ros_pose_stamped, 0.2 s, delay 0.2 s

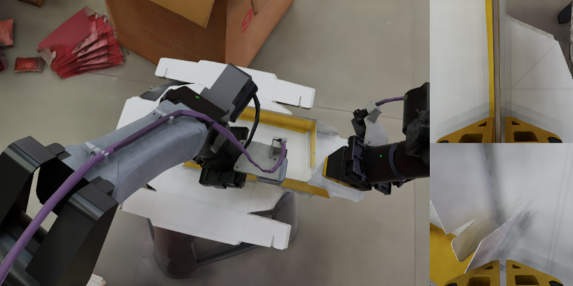R 325 -171 37, 5 57 -82, -12 -81 -58, 0. L 310 -20 25, -7 -40 -91, -99 12 2, 3. Camera 118 7 700, 34 4 -94, 10 -99 0
right_pose: {position: {x: 0.3250, y: -0.1709, z: 0.0371}, orientation: {x: -0.951, y: 0.064, z: -0.007, w: 0.302}}
right_gripper: {position: 0.0000}
left_pose: {position: {x: 0.3096, y: -0.0201, z: 0.0252}, orientation: {x: 0.650, y: -0.731, z: 0.131, w: 0.162}}
left_gripper: {position: 0.0030}

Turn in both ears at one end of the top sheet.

right_pose: {position: {x: 0.3386, y: -0.1494, z: 0.0398}, orientation: {x: -0.945, y: 0.061, z: -0.018, w: 0.320}}
left_pose: {position: {x: 0.3097, y: -0.0200, z: 0.0254}, orientation: {x: 0.651, y: -0.730, z: 0.131, w: 0.162}}
left_gripper: {position: 0.0000}
